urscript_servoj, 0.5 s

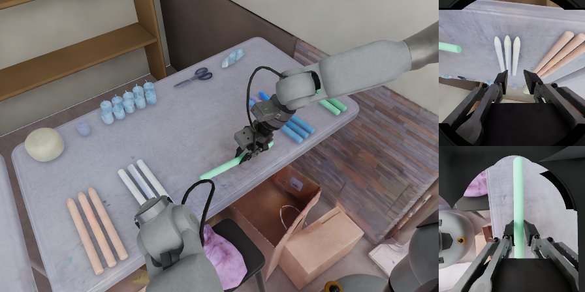R joints 47 86 -93 72 79 -31 -30, 558 167 55, 16 41 -90, 99 -3 17, 22. L joints -121 -9 158 -105 58 -41 24, 523 473 118, 63 -1 -78, -13 98 -12, 36. Camera 125 513 834, 52 -33 -79, -54 -84 -1
servoj([0.8198, 1.5043, -1.6311, 1.2575, 1.3822, -0.5363, -0.5177]) # right
rq_move(199) # right
servoj([-2.1167, -0.1511, 2.7563, -1.8375, 1.0111, -0.7086, 0.4168]) # left
rq_move(162) # left

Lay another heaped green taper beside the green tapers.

servoj([0.8672, 1.4933, -1.6152, 1.2754, 1.3888, -0.5530, -0.5336]) # right
rq_move(255) # right
rq_move(161) # left
